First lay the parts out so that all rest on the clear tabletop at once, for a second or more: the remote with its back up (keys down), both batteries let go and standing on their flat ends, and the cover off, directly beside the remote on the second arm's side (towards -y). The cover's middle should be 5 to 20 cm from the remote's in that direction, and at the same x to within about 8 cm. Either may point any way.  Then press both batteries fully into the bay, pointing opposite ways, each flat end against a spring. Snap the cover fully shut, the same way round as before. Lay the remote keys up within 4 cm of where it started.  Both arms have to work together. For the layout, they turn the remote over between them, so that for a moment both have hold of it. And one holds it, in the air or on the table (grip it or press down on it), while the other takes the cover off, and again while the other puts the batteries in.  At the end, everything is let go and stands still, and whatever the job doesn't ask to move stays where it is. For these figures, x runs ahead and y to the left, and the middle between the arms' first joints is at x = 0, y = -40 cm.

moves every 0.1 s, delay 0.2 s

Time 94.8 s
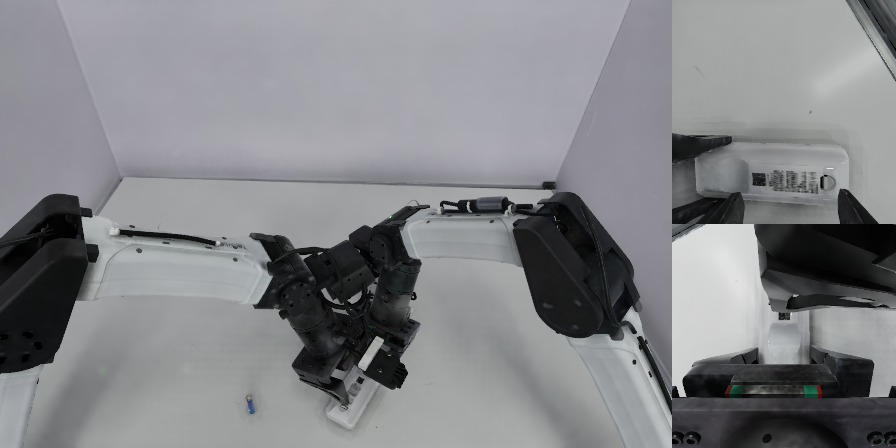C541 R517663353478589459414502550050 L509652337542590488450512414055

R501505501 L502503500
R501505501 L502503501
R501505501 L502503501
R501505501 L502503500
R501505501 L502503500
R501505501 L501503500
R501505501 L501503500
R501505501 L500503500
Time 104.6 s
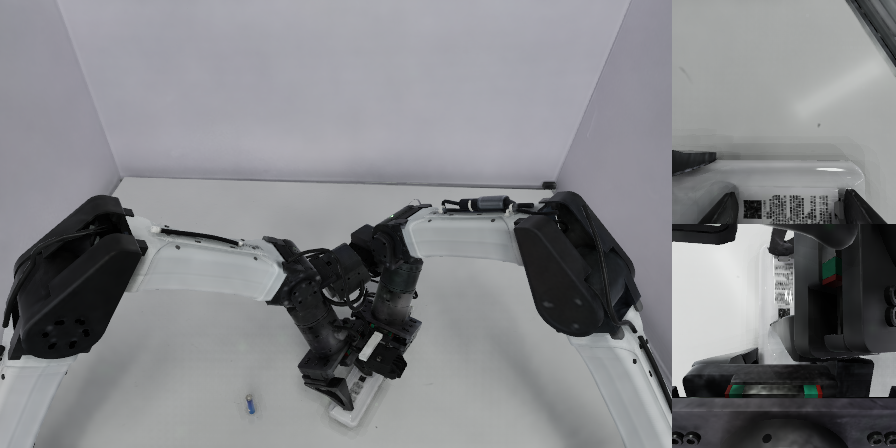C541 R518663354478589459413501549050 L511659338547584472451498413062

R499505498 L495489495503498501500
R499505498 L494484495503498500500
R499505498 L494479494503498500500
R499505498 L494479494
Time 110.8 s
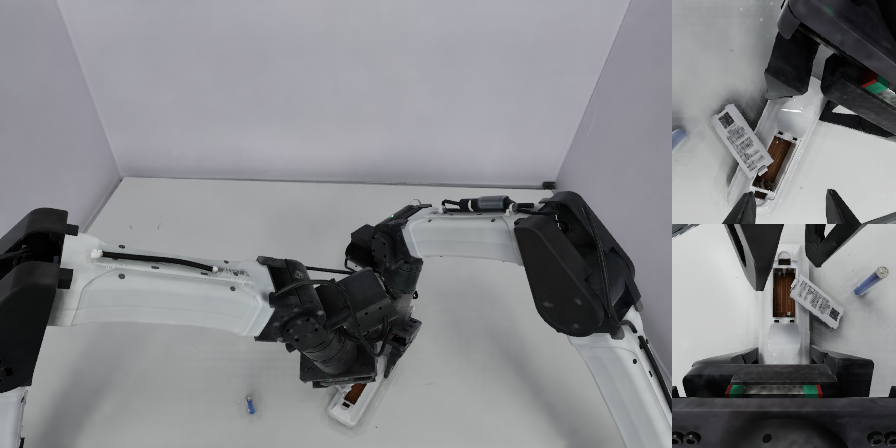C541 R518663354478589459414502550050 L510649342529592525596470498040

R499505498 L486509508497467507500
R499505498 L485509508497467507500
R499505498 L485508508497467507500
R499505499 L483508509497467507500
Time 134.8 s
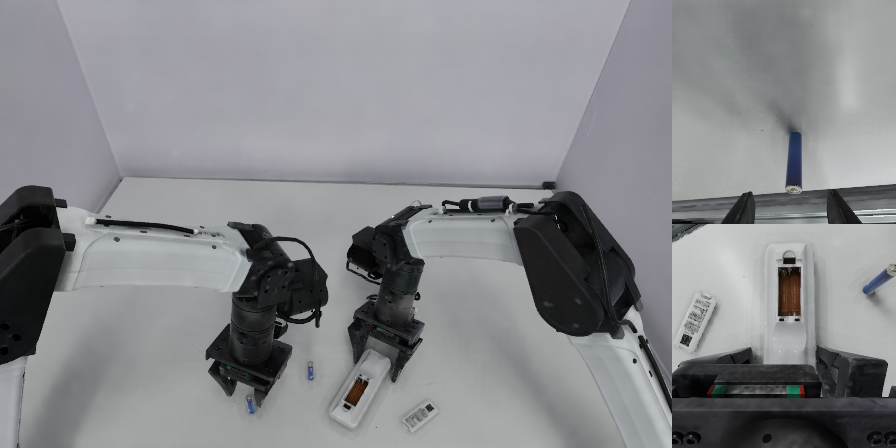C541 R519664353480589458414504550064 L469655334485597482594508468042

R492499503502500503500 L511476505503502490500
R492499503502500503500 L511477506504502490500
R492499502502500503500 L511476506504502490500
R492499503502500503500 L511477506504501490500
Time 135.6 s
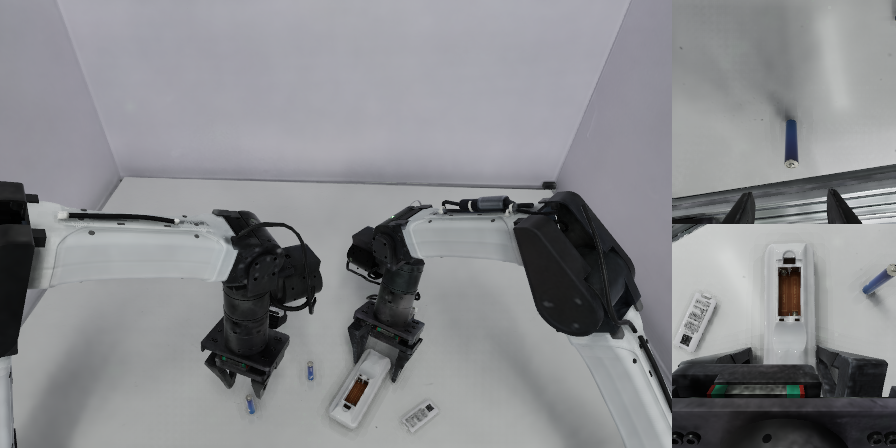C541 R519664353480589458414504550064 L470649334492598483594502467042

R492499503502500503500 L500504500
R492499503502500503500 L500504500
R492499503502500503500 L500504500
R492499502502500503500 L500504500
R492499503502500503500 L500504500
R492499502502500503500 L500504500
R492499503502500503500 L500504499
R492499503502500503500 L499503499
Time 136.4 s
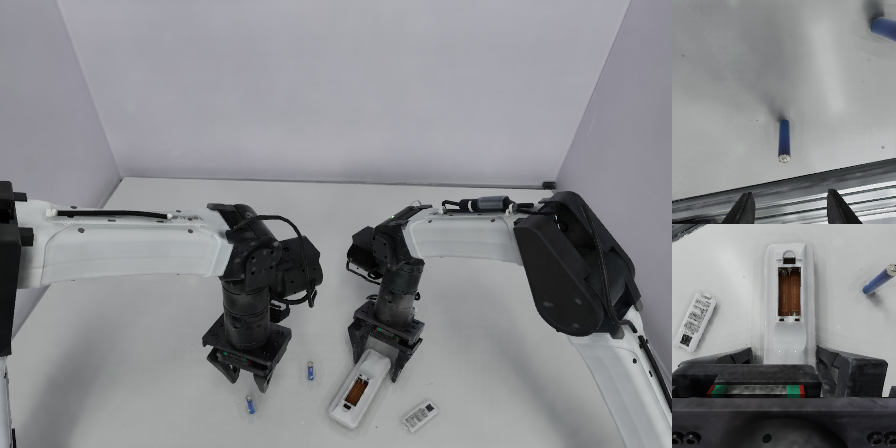C541 R519664353480589458414504550064 L471648335494599484594500467042

R492499503502500503500 L499503499
R492499503502500503500 L498503499
R492499503502500503500 L498503499
R492499503502500503500 L497511497
R492499503502500503500 L496517495
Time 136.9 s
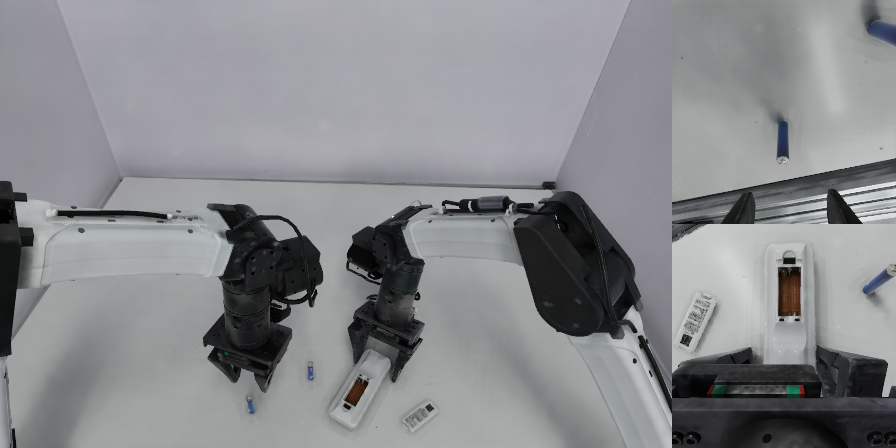C541 R519664353480589458414504550064 L472648335495599485594500467042

R492499503502500503500 L496521495
R492499502502500503500 L499516497
R492499503502500503500 L503512500
R492499503502500503500 L505510501
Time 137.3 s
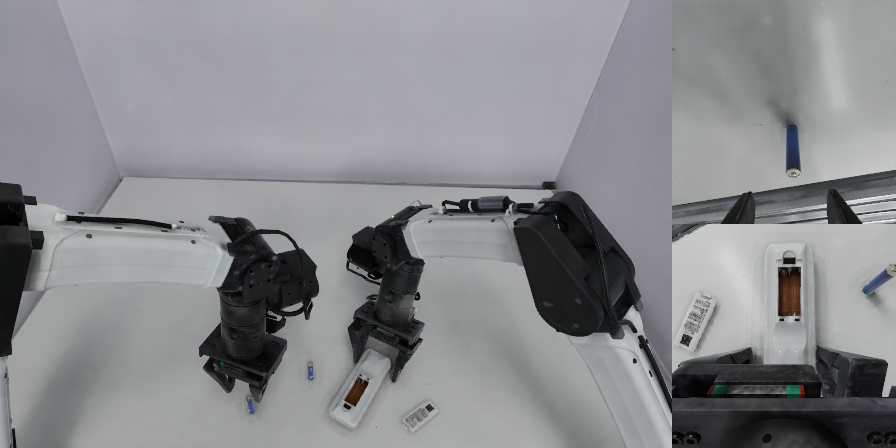C541 R519664353480589458414504550064 L469653334492598483594502467042

R492499502502500503500 L504510501
R492499503502500503500 L503510500
R492499503502500503500 L502510500
R492499503502500503500 L502509500
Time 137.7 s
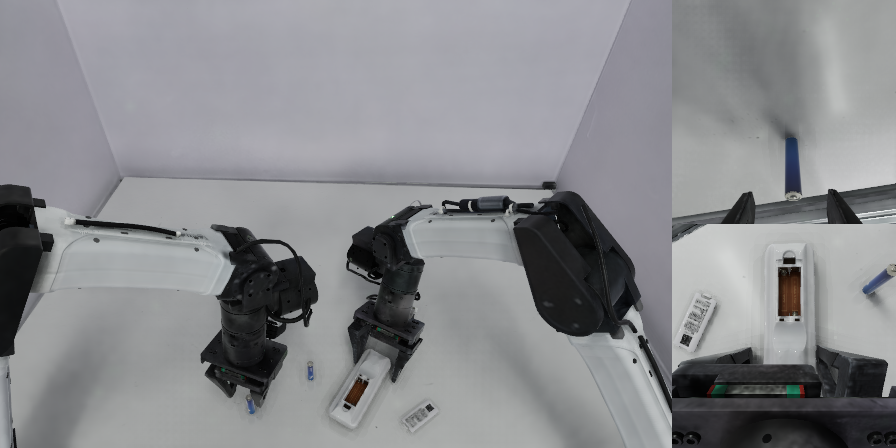C541 R519664353480589458414504550064 L469656334493598484594501467042

R492499503502500503476 L502506500
R492499503502500503476 L502503500
R493498502501500503484 L502501500
R494498501501500502491
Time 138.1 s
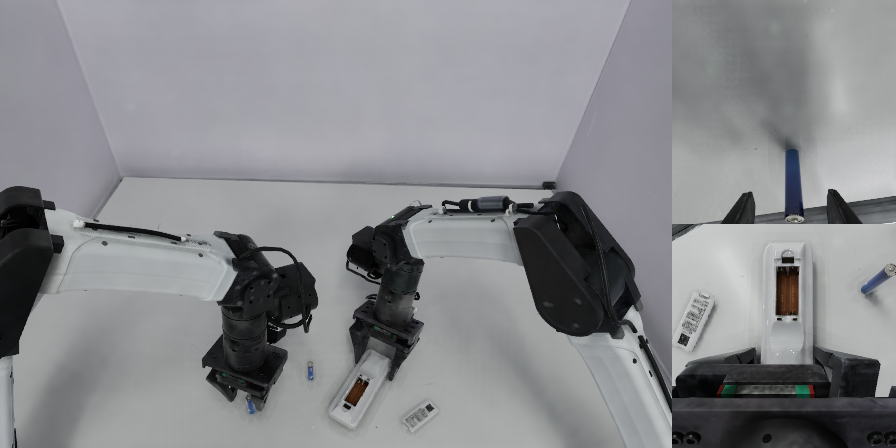C541 R519664353479589459413503550053 L469659334493598484594501467042

R494498501501500502491
R494498501501500502491
R494498501
R495498501
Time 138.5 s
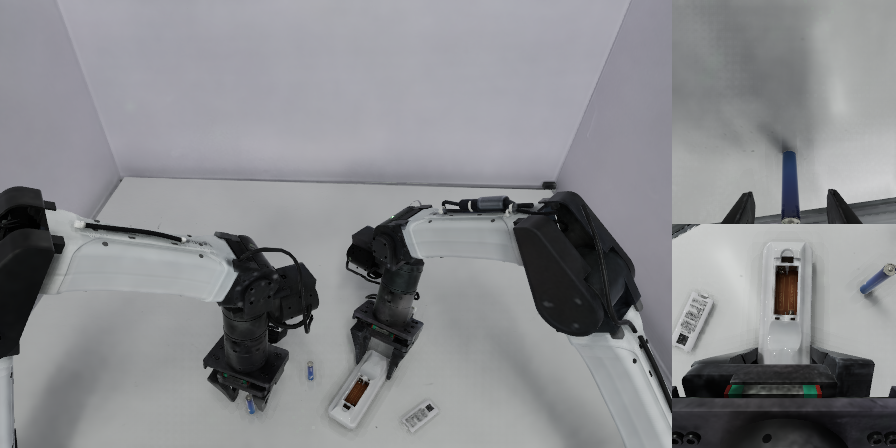C541 R519664354479589459413503550050 L470659334494599484594501467042

R495498501
R495498501
R495499501500500501490
R494501501499500499490
R494500501
R495500501
R496501501
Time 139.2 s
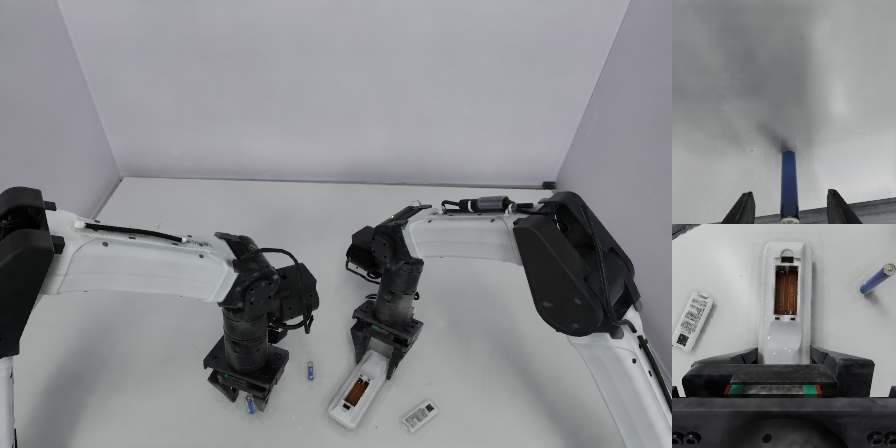C541 R518664354480589458414504550050 L470659334494599484595501468042

R496501501
R496501501
R496501501
R496501501
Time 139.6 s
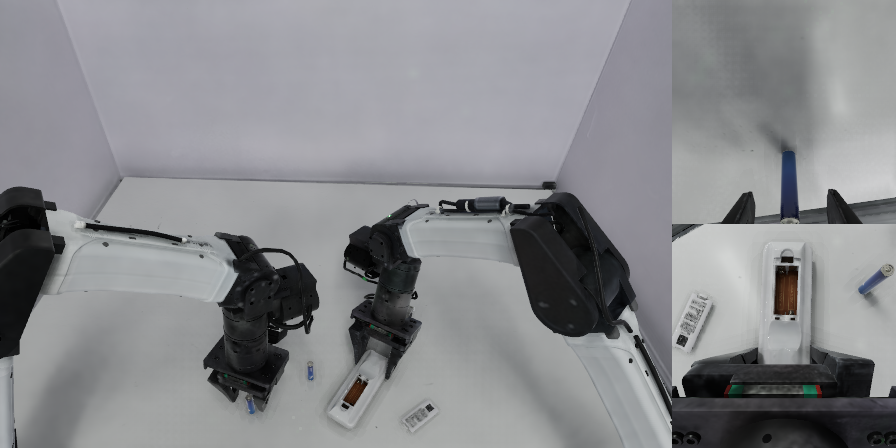C541 R518664354480589458414505550050 L470659334494599484595501468042

R496501501
R496501501
R496501501
R496501501
R496501501
R496501501
R496501501 L500500500500501500464
R496501501 L500500500500501500464
R496501501 L500500500500501500478
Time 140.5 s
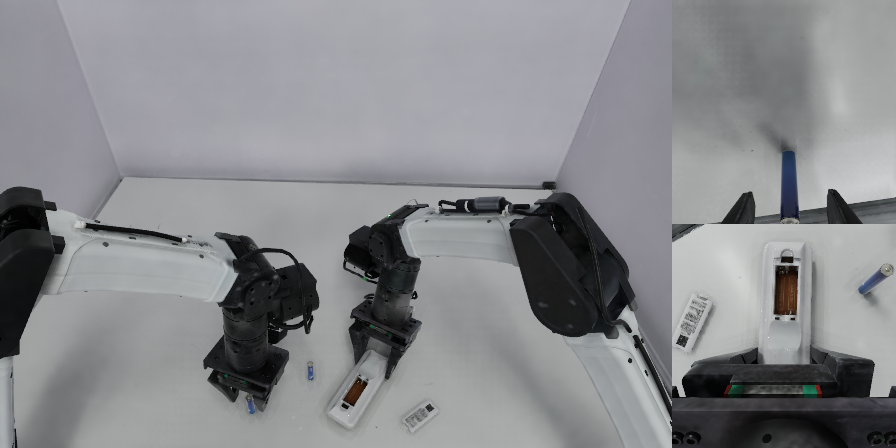C541 R518664354481589458414505550050 L470659334494599484595501468035

R496501501
R496501501
R496501501
R496501501 L500485500
R496501501 L500471500
R496501501 L501457500
R496501501 L503446501
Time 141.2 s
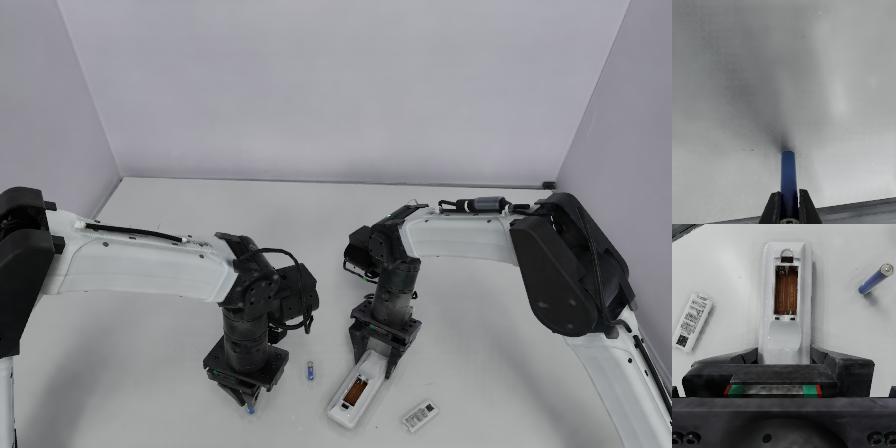C541 R518664354481589458414505550050 L470658333493598484595501468009

R496501501 L508449500504501497500
R496501501 L511454498506502496500
R496501501 L519465498512503493500
R496501501 L525474500518504490500
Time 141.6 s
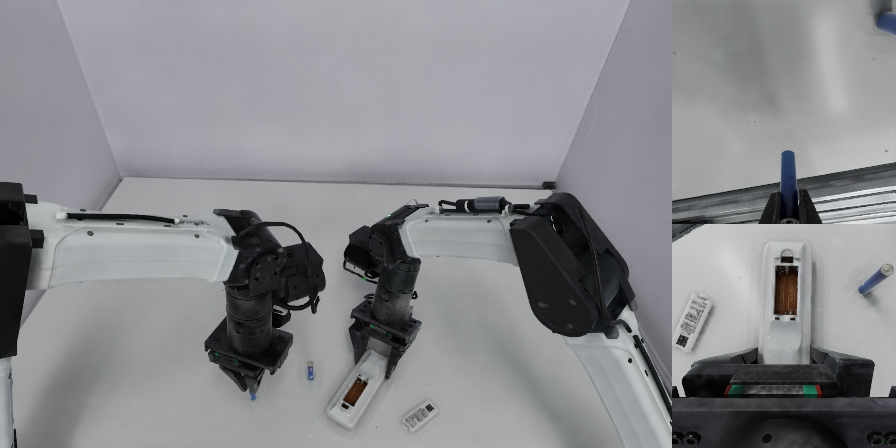C541 R518664354481589458414505550050 L472648334493598484594501467009

R496501501 L530480504522503488500
R496501501 L536482508526502484500
R496501501 L538485511527501483500
R496501501 L539487513527501483500
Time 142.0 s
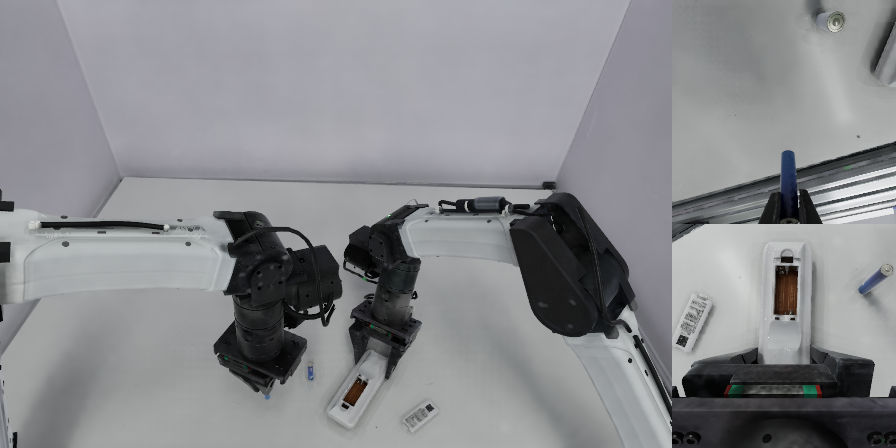C541 R518664354481589458414505550050 L478644331497600496591501459009

R496501501 L541487514527501482500
R496501501 L543487515528501481500
R496501501 L541491515528501480500
R496501501 L541493515528501479500
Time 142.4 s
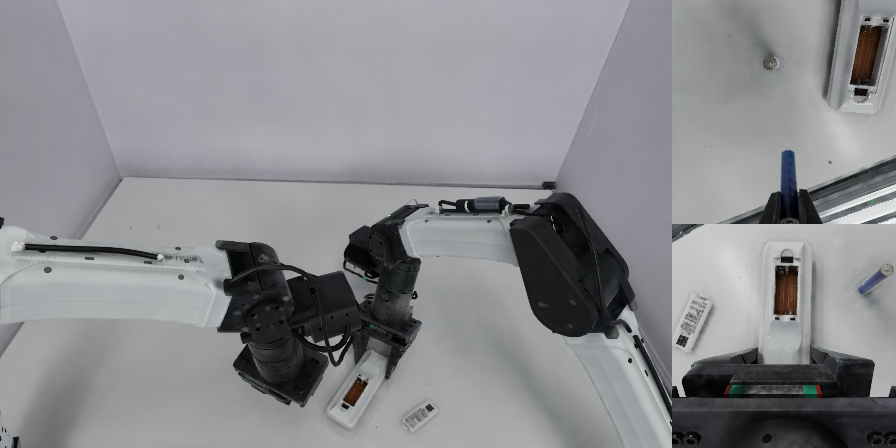C541 R518664354481589458414505550050 L488645331506598517588502453009

R496501501 L532489516522500481500
R496501501 L530489516521499481500
R496501501 L528489516520499481500
R496501501 L526492514520500482500
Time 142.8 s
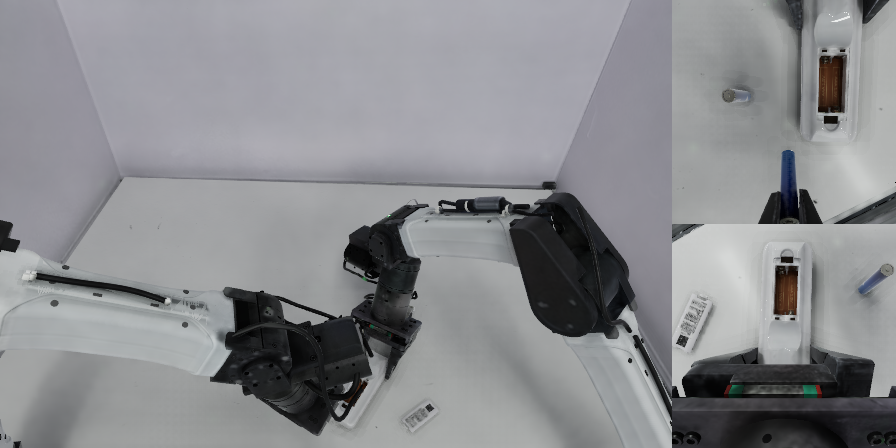C541 R518664354481589458414505550050 L495649331516593534586504449009

R496501501 L523487511516500484500
R496501501 L523484512515500484500
R496501501 L522483513513500485500
R496501501 L519487511513500487500
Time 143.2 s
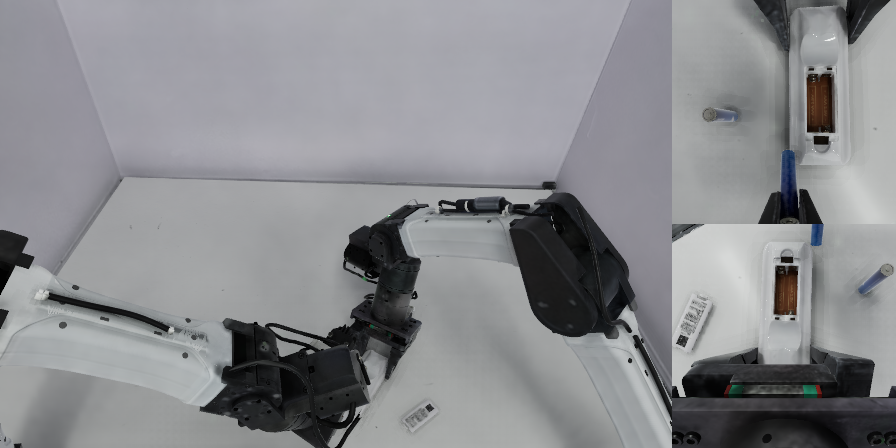C541 R518664354481589458414505550050 L498653332523586545585504448009

R496501501 L517488509512501488500
R496501501 L517489509512501488500
R496501501 L516491508512501489500
R496501501 L515490509511500490500
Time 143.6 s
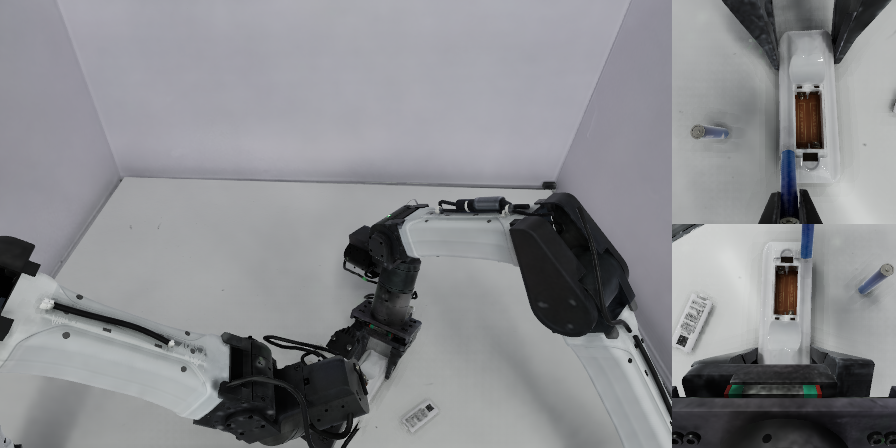C541 R518664354481589458414505550050 L501654332529581551585503447009

R496501501 L514488508509499491500
R496501501 L512488509507499492500
R496501501 L509489508506499494500
R496501501 L507490508505499495500
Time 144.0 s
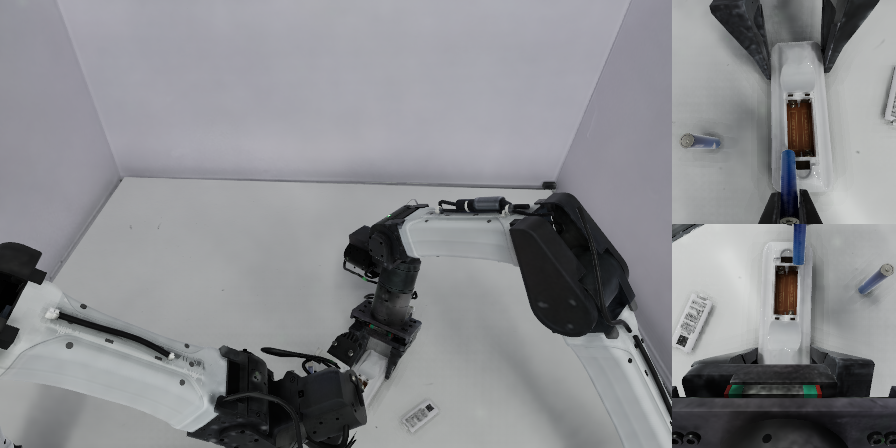C541 R518664354481589458414505550050 L502654333534577555584502445009

R496501501 L507490507505499495500
R496501501 L506492506504499496500
R496501501 L504494505503499497500
R496501501 L502496503
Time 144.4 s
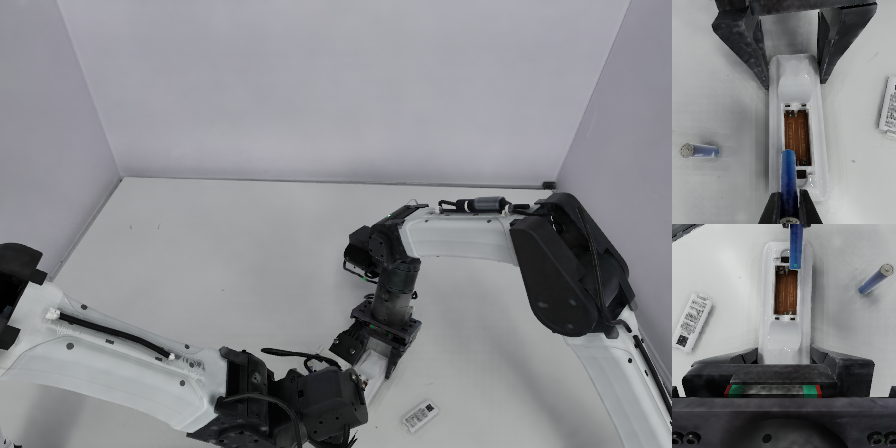C541 R518664354481589458414505550050 L504652334536574557584501446009

R496501501 L501498501
R496501501
R496501501
R496501501
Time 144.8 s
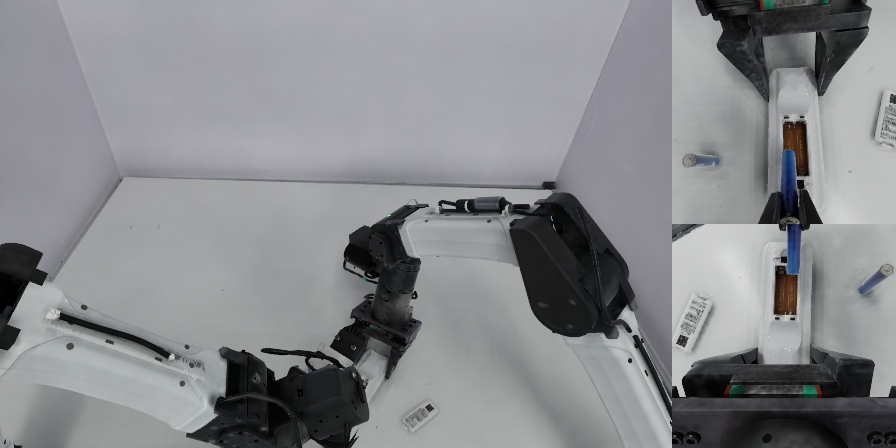C541 R518664354481589458414505550050 L505651335537572559584501446009

R496501501
R496501501 L501501504
R496501501 L502502507499499500500
R496501501 L504503509
R496501501 L505504509
R496501501 L507503510499499500500
R496501501 L509502508
R496501501 L511502506
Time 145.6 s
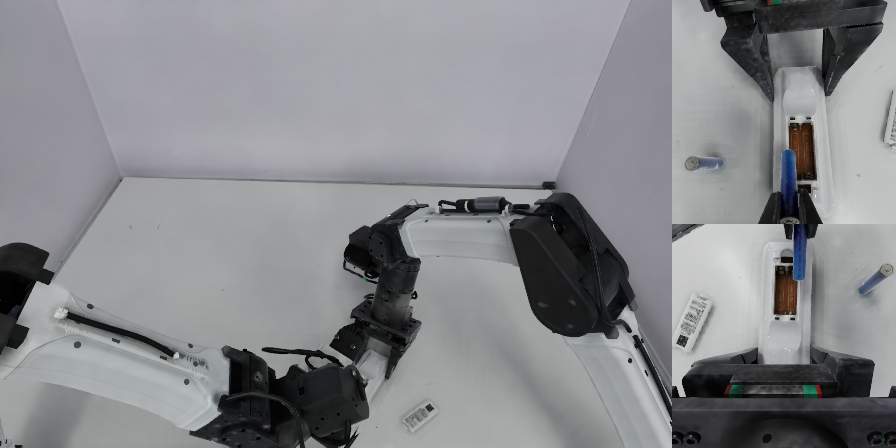C541 R518664354481589458414505550050 L504653336535572559585503447009

R496501501 L510501505
R496501501 L510499504499500497500
R496501501 L509497503499500497500
R496501501 L509496503499500497500
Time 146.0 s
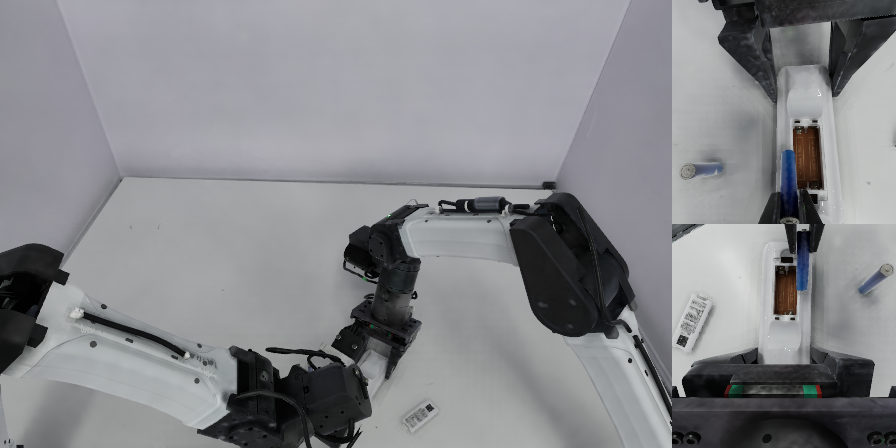C541 R518664354481589458414505550050 L504655337534573560585504447009

R496501501 L508496502499500497500
R496501501 L508496502
R496501501 L507497502
R496501501 L506498501
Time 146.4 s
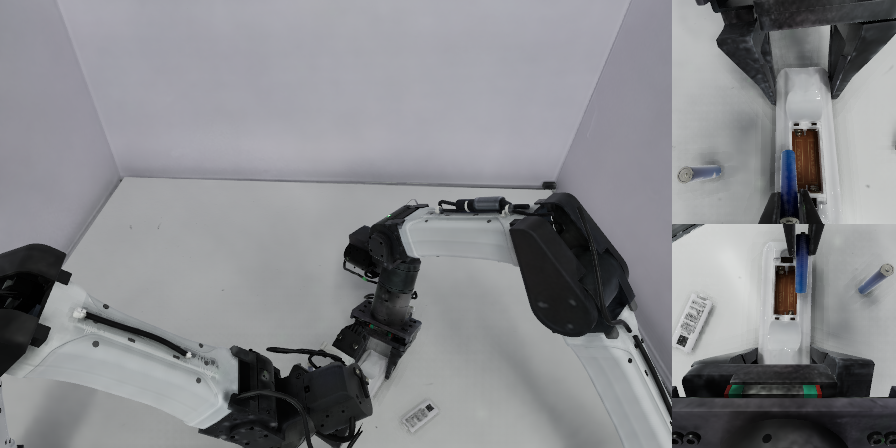C541 R518664354481589458414505550050 L505655338534572560585503448009

R496501501 L503499500
R497501501
R496501501
R496501501
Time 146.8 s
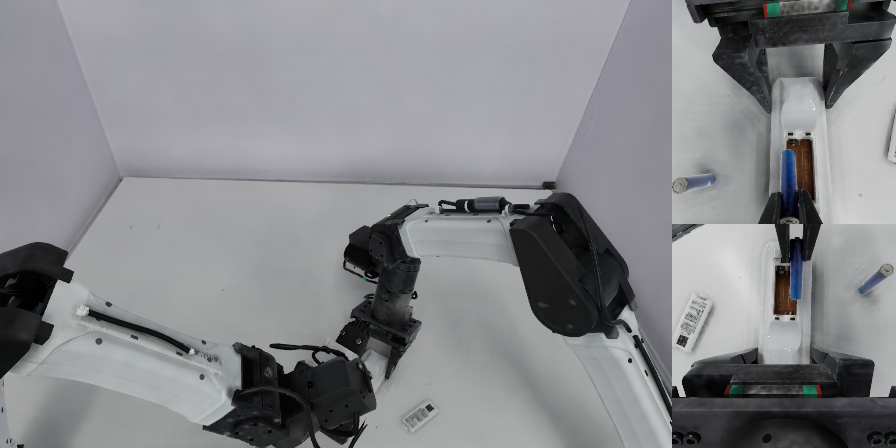C541 R518664354481589458414505550050 L507654338536572560585501448009

R496501501
R496501501
R496501501 L499503500
R496501501 L500507500
R496501501 L500510500
R496501501 L499513500
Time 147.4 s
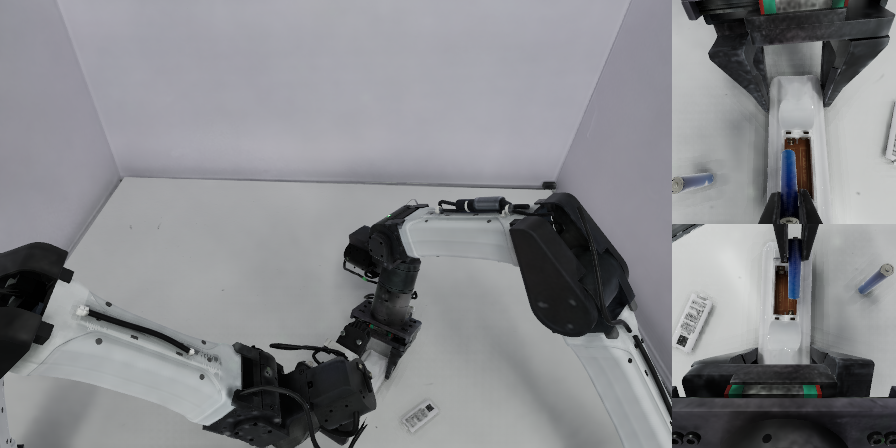C541 R518664354481589458414505550050 L507654338536572559585500447009

R496501501 L498514500
R496501501 L497514500
R496501501 L496513499
R496501501 L494512499
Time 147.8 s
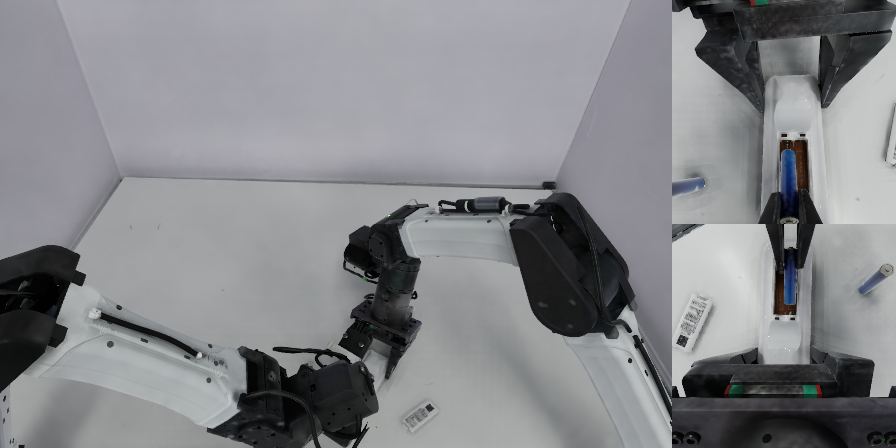C541 R518664354481589458414505550050 L508656338537572559585500447009

R496501501 L493510499
R496501501 L494508501
R496501501 L495508503
R496501501 L496508504
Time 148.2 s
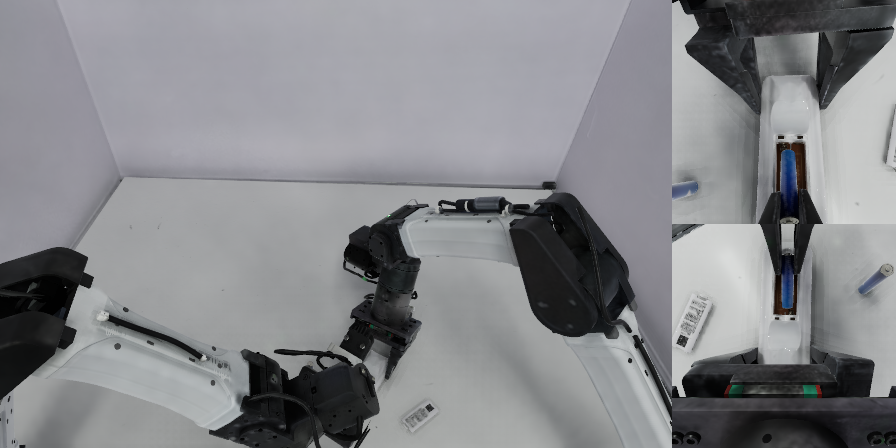C541 R518664354481589458414505550050 L509657339537571559585499447009

R496501501 L498508505
R496501501 L499506503
R496501501 L499503502
R496501501 L499503501
